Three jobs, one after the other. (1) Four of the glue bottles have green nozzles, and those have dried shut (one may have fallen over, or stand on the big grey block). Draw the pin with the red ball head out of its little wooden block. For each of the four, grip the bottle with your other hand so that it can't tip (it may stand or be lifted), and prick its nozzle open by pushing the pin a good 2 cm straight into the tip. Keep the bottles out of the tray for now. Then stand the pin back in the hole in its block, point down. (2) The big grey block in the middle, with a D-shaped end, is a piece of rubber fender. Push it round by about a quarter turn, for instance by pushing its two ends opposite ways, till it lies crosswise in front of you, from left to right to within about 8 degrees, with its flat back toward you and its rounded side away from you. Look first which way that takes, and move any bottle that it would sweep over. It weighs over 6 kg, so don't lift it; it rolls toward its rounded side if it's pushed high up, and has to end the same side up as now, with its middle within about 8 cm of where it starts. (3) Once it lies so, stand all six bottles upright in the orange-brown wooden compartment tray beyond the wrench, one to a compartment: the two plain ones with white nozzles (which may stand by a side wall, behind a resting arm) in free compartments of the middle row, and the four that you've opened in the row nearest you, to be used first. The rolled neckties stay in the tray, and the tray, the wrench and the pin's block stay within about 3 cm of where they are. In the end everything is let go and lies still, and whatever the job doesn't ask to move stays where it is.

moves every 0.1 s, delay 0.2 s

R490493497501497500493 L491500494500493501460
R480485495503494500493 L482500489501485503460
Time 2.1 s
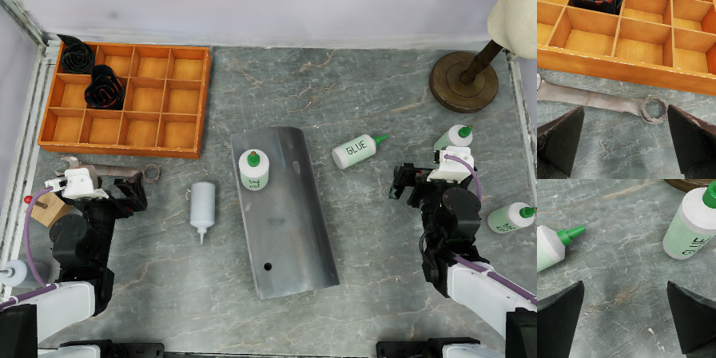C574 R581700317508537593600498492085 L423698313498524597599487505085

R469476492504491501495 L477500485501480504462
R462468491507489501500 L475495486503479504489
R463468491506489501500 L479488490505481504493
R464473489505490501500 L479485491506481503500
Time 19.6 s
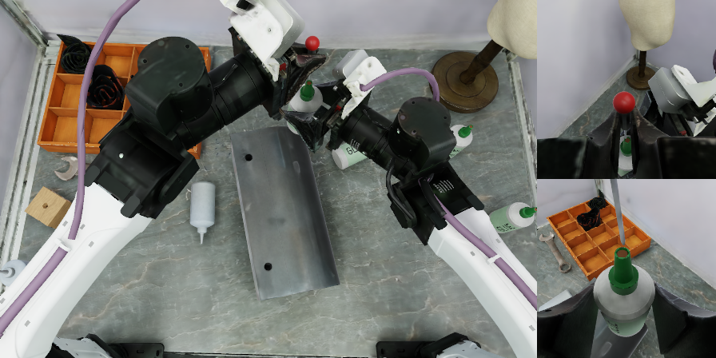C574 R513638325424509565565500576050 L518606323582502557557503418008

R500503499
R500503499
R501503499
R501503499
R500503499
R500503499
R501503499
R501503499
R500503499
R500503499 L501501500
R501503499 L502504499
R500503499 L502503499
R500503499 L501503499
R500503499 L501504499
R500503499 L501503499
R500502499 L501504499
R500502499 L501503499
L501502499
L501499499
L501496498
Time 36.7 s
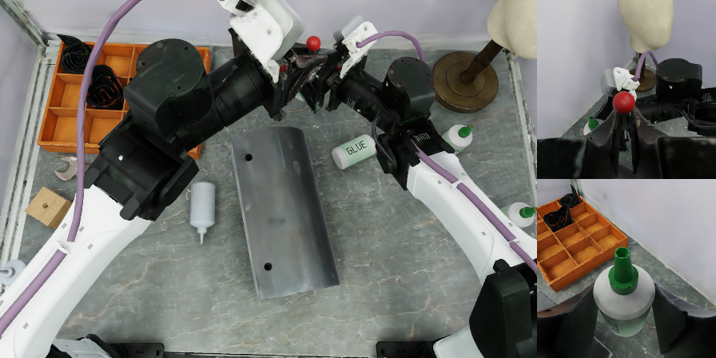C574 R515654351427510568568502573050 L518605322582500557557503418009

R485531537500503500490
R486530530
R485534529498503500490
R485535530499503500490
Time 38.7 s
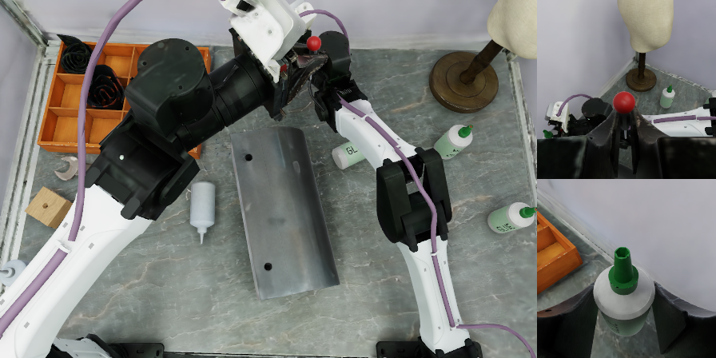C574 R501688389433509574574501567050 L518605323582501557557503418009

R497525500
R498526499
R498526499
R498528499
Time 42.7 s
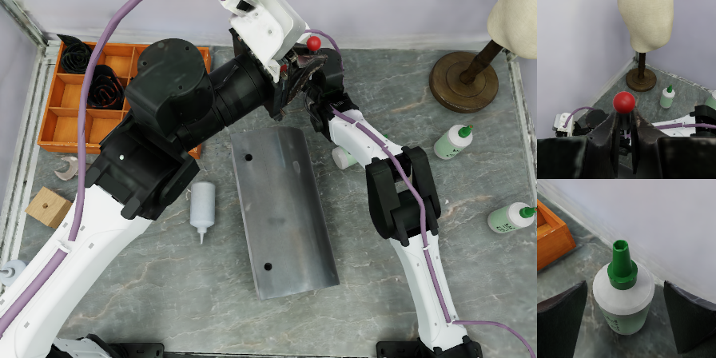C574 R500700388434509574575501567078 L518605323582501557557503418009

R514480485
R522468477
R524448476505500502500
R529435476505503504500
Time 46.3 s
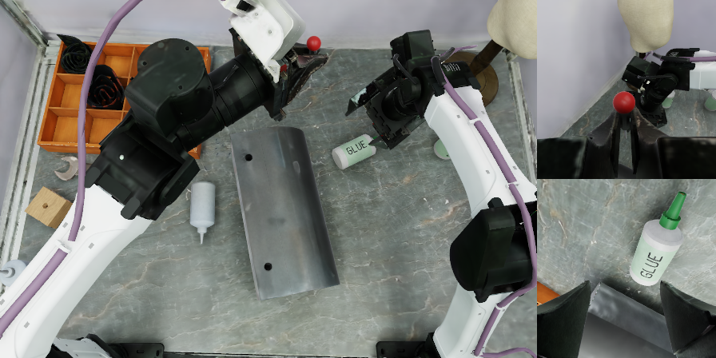C574 R552692336490596525559526424070 L518605323582501557557503418009

R504517489486509504500
R505518490486509504500
R506519490485509504500
R507519489485509504500
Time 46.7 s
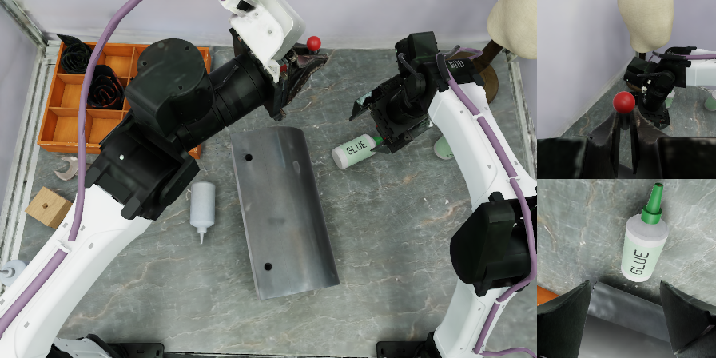C574 R554693333488598516552520417070 L518605323582501557557503418009

R505518490486509504500
R503516491488507503500
R502514493490506502500
R500513495492504502500
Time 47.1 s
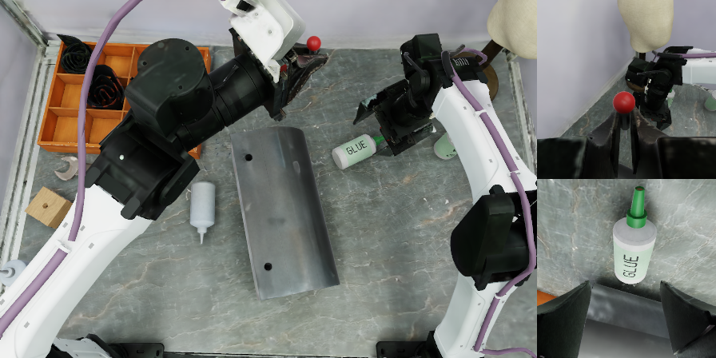C574 R555695332487599511548515413070 L518605323582501557557503418009

R500512496492504502500
R500512496493504502500
R500512496493504501500
R501512496493503501500
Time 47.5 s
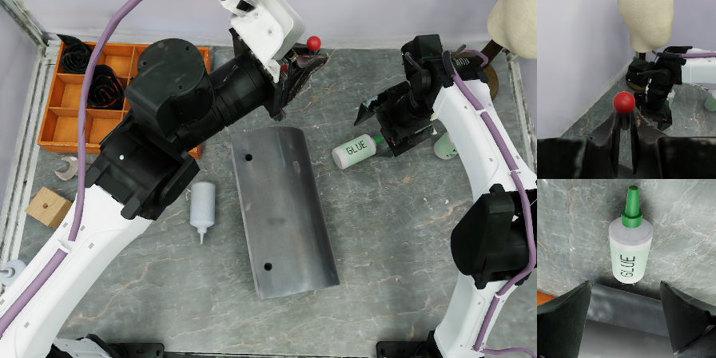C574 R555695331487599509546514412070 L518605323582501557557503418009

R501508497495502501500
R501503498
hold
R500497500
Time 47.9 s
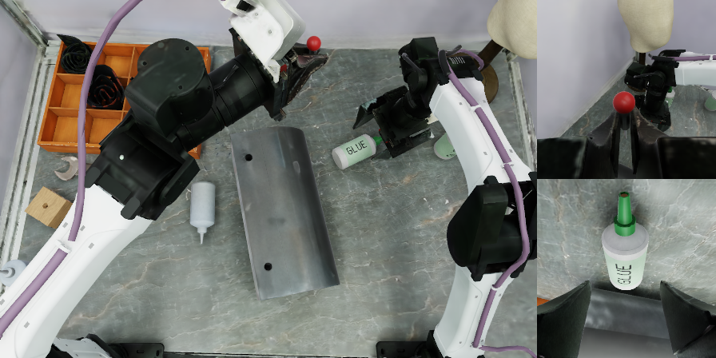C574 R556699331486599503543509410070 L518605323582501557557503418009

R499498500
R499498500
R499498500
R500498500
R499498500
R500498500
R500498500
R500498500
R500498500
R500498499
R500498499
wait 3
R499507500
R498515501
R497523502
R496527505
R497522507
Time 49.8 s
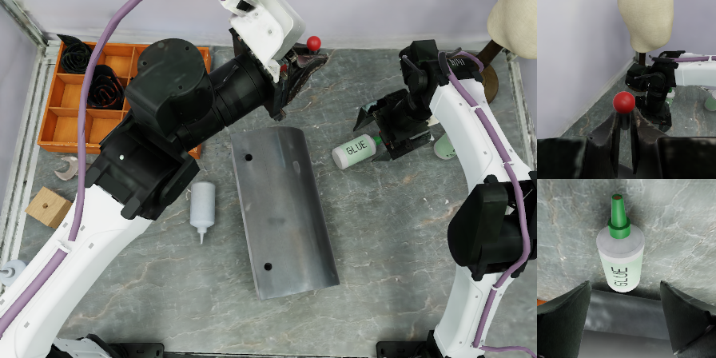C574 R556700330486599502543508410070 L518605323582501557557503418009

R497523507
R496524507
R496526505
R496525504
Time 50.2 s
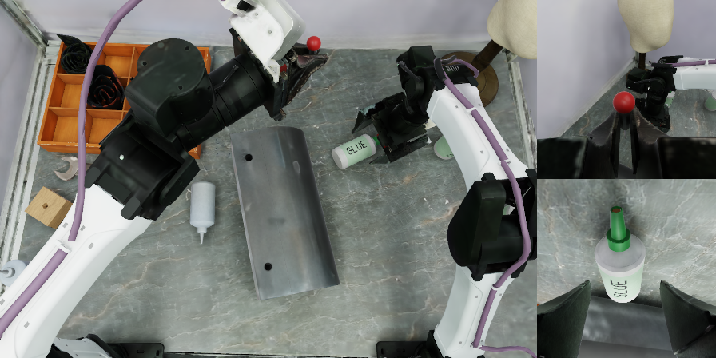C574 R556704330485599504543510410070 L518605323582501557557503418009

R496526503
R495526503
R495528502
R495529502
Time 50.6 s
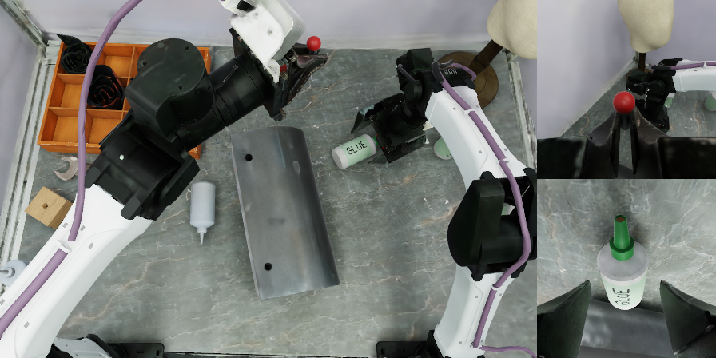C574 R556706331485599505543511410070 L518605323582501557557503418009

R495529501497500499500
R496527500497500499500
R496524499497500499500
R497522499497500499500
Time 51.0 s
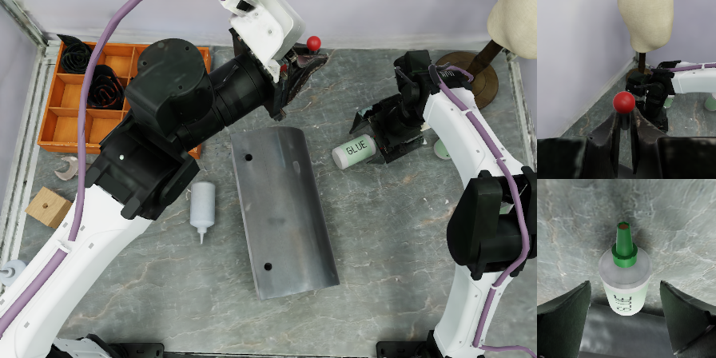C574 R555708332485599506543512411070 L518605323582501557557503418009

R497521499497500499500
R497521500497500499500
R497519499497500499500
R499514499
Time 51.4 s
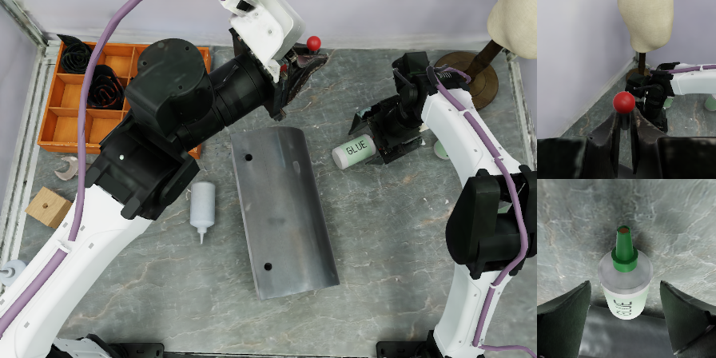C574 R555710332485599505543511411070 L518605323582501557557503418009

R500505500
R502499501
R501498501
R501497501
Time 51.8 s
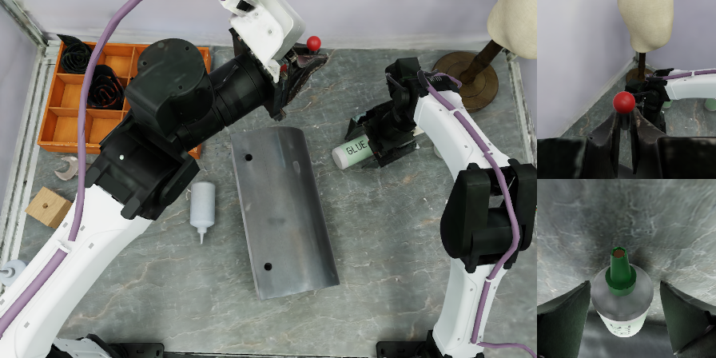C574 R554714331486599503544509410070 L518605323582501557557503418009

R501497500
R501497500
R500497500
R500497500
R500497500
R500498500
R500497500
R500498500
R500498500
R500498500
R500498500
R500498500
R500498500
R500498500
R500498500500500500460
R500498501500500500460
R500498501501500500460
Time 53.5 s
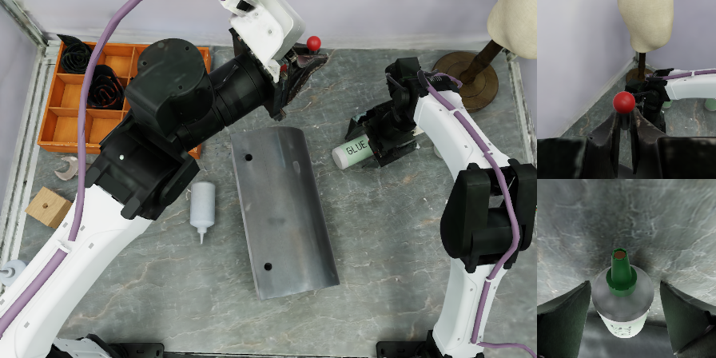C574 R554714331486599503543509410064 L518605323582501557557503418009

R500498501501500500460
R500498501501500500460
R500498501500500500460
R500482506503500501490
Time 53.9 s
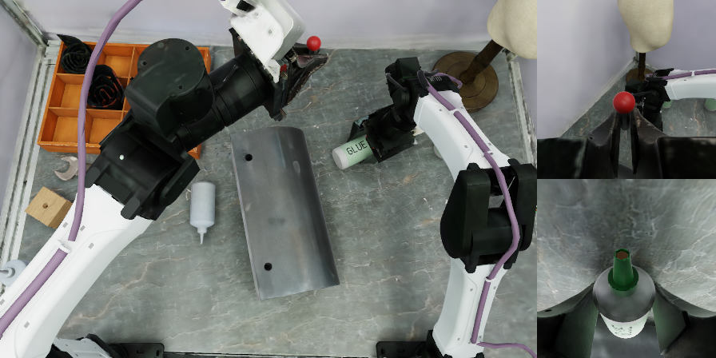C574 R554714331486599503543509410050 L518605323582501557557503418009

R499466512506500501490
R498444512509498500490
R496425512512496500490
R492421505516491499490
R488425499519486498490
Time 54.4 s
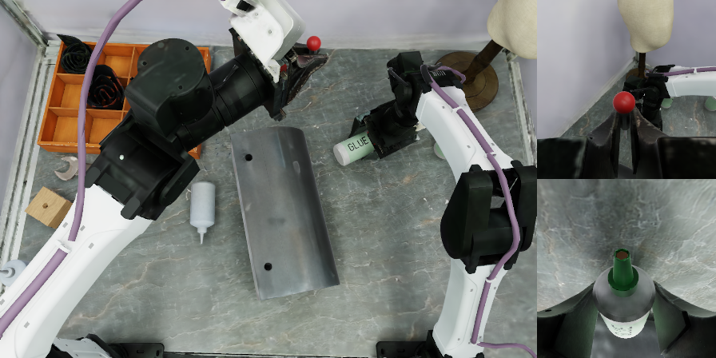C574 R554709333487599505543511411050 L518605323582501557557503418009

R485440494520482497490
R484455493521480496490
R486468495521480496490
R487474501523480495490
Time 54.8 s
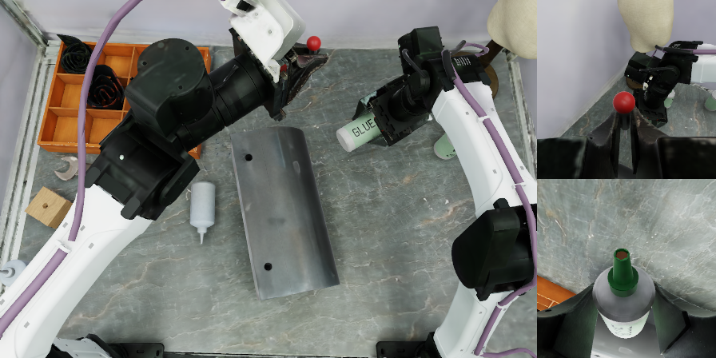C574 R551685332488597523554526420050 L518605323582501557557503418009

R487472507526480496490
R485468511528479496490
R484465512529479496490
R483464513530479496490
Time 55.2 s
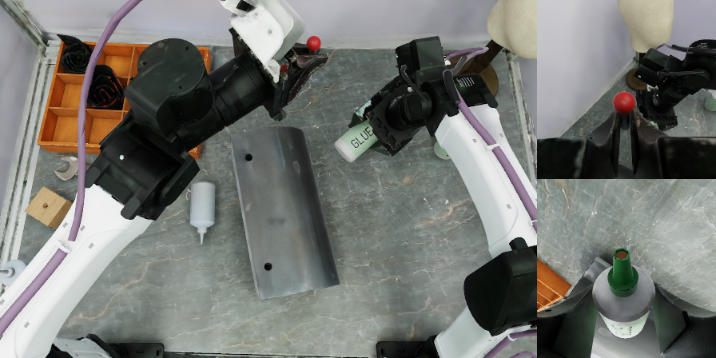C574 R548679328487593535568534435050 L518605323582501557557503418009

R482465513531479496490
R481466513531479496490
R481464514531479496490
R480463515532480496490
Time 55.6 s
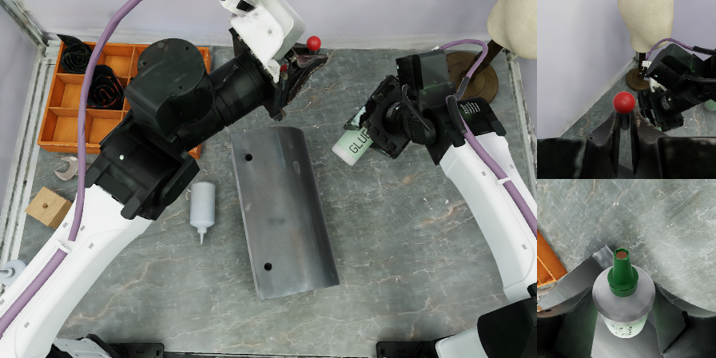C574 R544672326482585550579542456050 L518605323582501557557503418009

R479462515532480497490
R477461514532479497490
R476460515533479497490
R475459515533478498490
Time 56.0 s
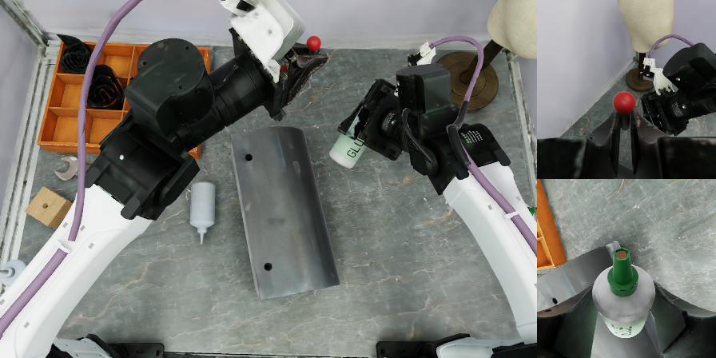C574 R541666324477574563587545479050 L518605323582501557557503418009

R474460513534478498490
R473459513534478498490
R473459512534478498490
R472457512535478499490
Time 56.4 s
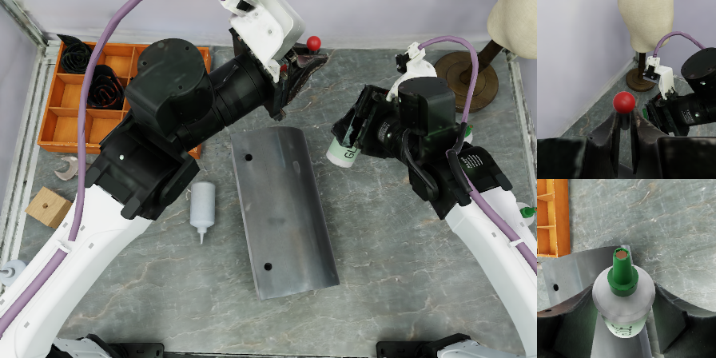C574 R537661323468562571590543503050 L518605323582501557557503418009

R472457511535477499490
R472457509536477499490
R471456508536477499490
R470456507537477499490
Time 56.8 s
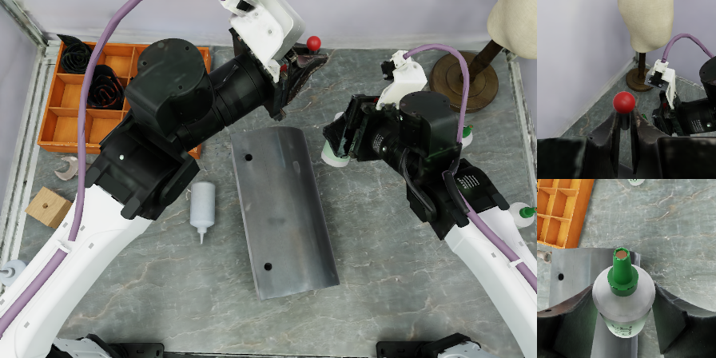C574 R532658322457550575589536527050 L518605323582501557557503418009

R470457506536477499490
R471458505536477499490
R471459504536477499490
R471459503536476499490
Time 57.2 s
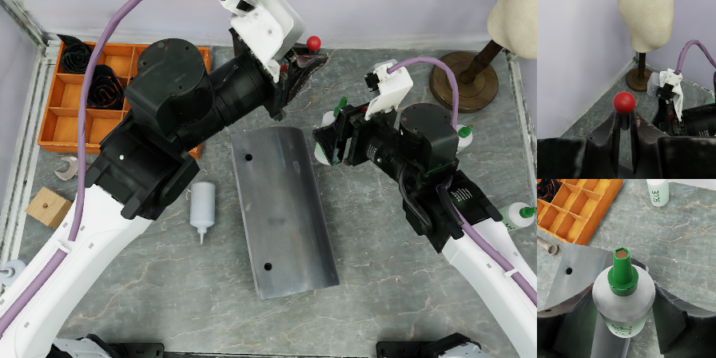C574 R526655322444537574583526549050 L518605323582501557557503418009

R468455504534477500490
R465453506533478500490
R467455510526483501490
R470458515520488501490
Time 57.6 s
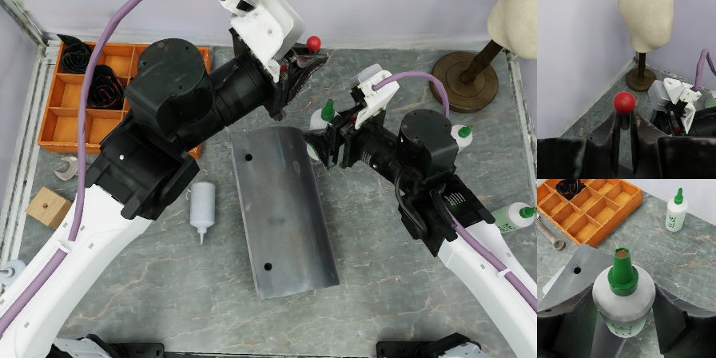C574 R520651321432526569573512567050 L518605323582501557557503418009

R478462516517492502490
R485466514515495503490
R489474509513496503490
R490476509512496503490
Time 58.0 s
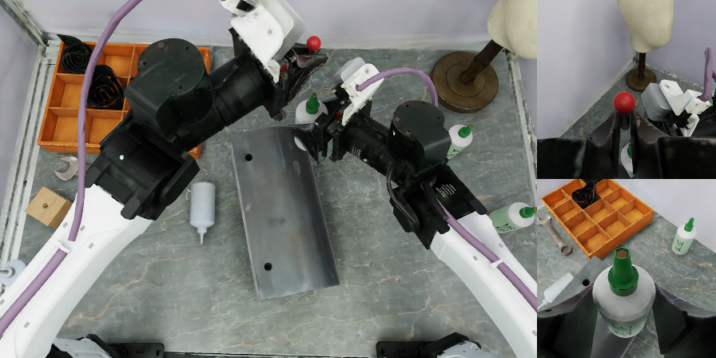C574 R515646322428522566568507573050 L518605323582501557557503418009

R490476509512496503490
R490476509512496503490
R491476508511496503490
R492477507511497503490
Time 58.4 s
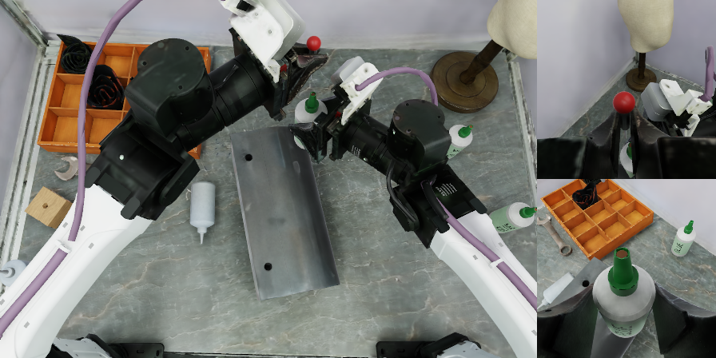C574 R515646322427521565567506574050 L518605323582501557557503418009

R495479505509498503490
R497484504507500503490
R499490503504500502490
R500495502
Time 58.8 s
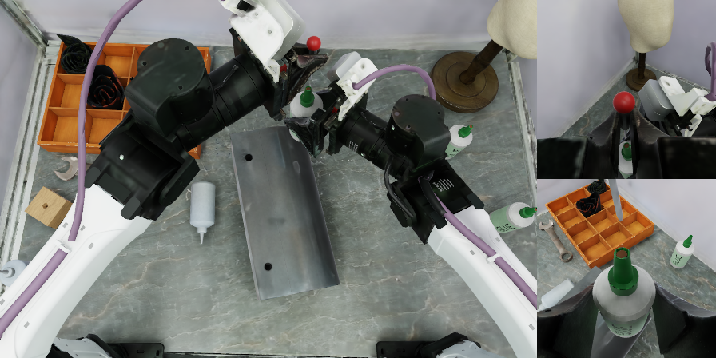C574 R513642324425516564565502576050 L518605323582501557557503418009

hold
hold
R501502501
R501502501
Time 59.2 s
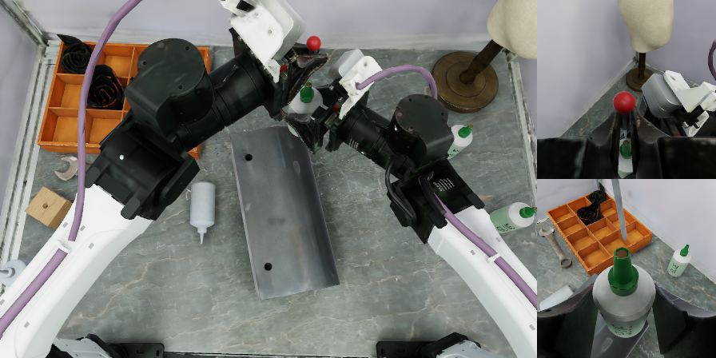C574 R513640324424513564565500576050 L518605323582501557557503418009

R501502500
R501502500
R501502500
R501502500
R501502500
R501502500
R501502500
R501502500
R501502500
L499501500
L499503500499500501492
L499503500
L499503500
L499503500
L499503500
L499503500
L499503499
L499502499
L499502500
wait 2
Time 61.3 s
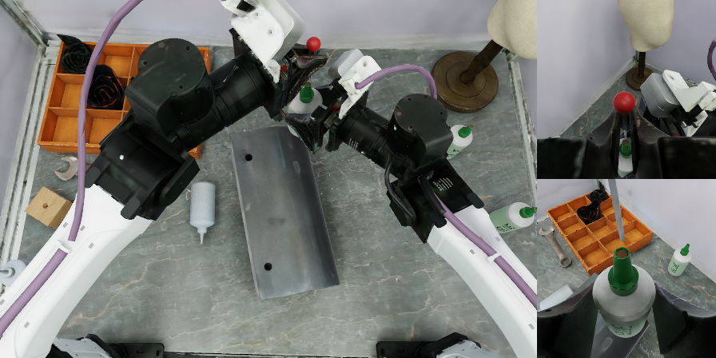C574 R512640324424513564565500576050 L518606323582501557557503418009

hold
L501501499
L500503500
L500505500499500501492
L500508501
L501511501498500501492
L501513501498500502492
L501517501497500502492
L501518501497500502492
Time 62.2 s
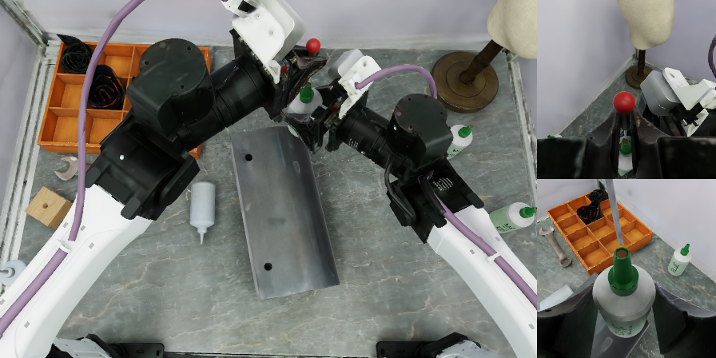C574 R512640324424513564565500576050 L518607323582503557557503418009

L500517501497500502492
L500515501497500502492
R500497500 L500515501497500502492
R500497501 L501517501497500502492
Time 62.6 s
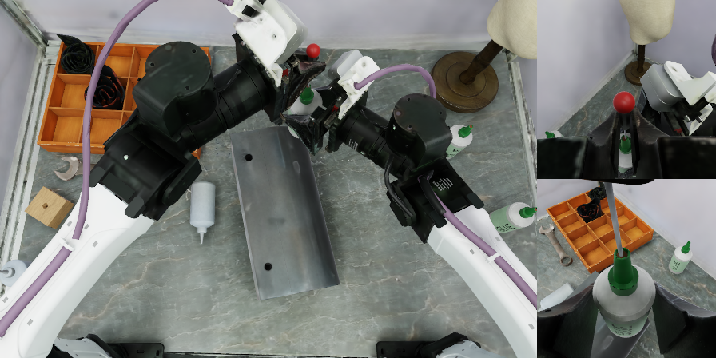C574 R513641324424514564565501576050 L518609323582504557557502418009

R500497500 L501519500496500503492
R500497501 L501522500496500503492
R499496500 L501522500496500503492
R499496500 L500522501496500503492
R499496500 L500519501496500503492
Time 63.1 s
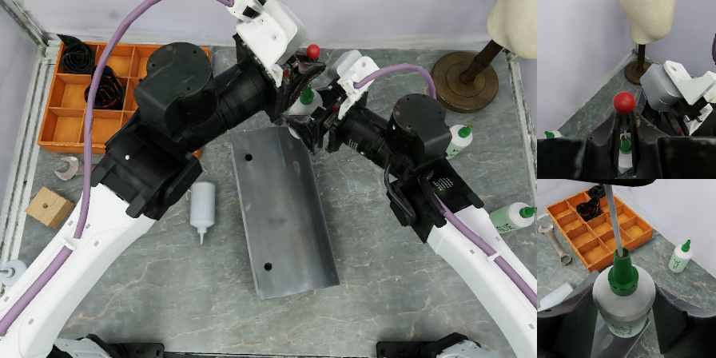C574 R513641324425515564565501576050 L518610323582505557557502418009

R500496501 L500517500496500503492
R500496501 L500516500496500503492
R500496501 L500517500496500503492
R499496500 L500516500496500503492
R499496500 L500515500496500503492
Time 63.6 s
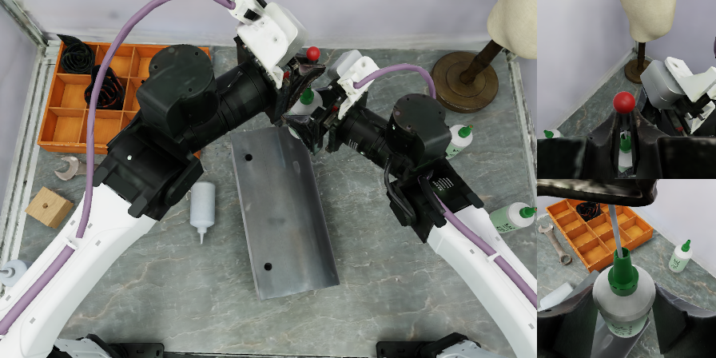C574 R513642324425515564565501576050 L518611323582505557557502418009

R500495500 L500511499497500502492
R500496501 L500508499497500502492
R500497500 L500507499
L500504499
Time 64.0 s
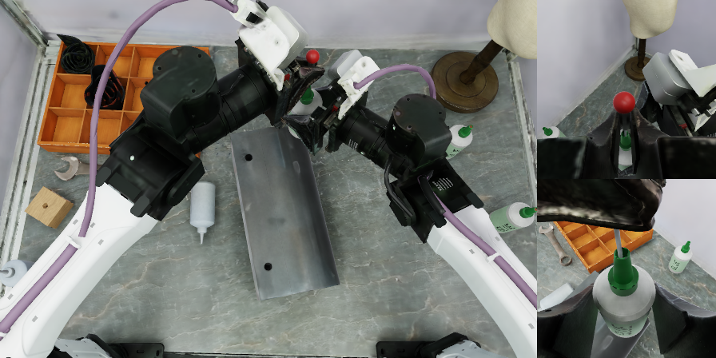C574 R513641324424514564565501576050 L518614323582507557557501418009

L500503500
hold
hold
L500496500501501499492
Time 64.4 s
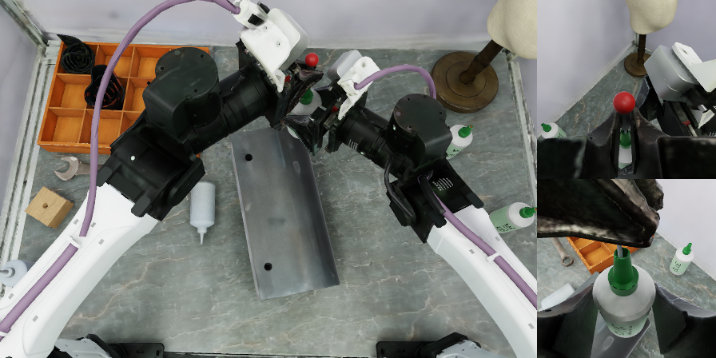C574 R512641324424514563564501577050 L518615323581509557557501418009

L500491500
R501501501 L500485499503501498492
R502502501 L501480498504501497492
R502503500 L501480498504501497492
R502506499 L501477499505501496492
R501509498497501499490 L501475499505501496492
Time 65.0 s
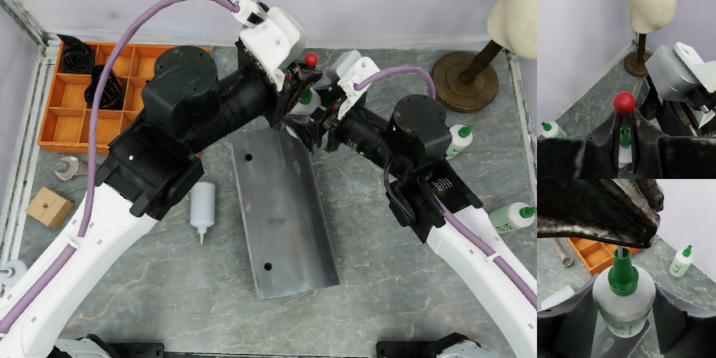C574 R512640324423512563564500577050 L518614323581509557558501418009

R502511498496501499490 L501472499506501495492
R502512498496501498490 L501471499507501495492
R504516497494501498490 L501470499508501494492
R504520497493501497490 L501468499508501494492
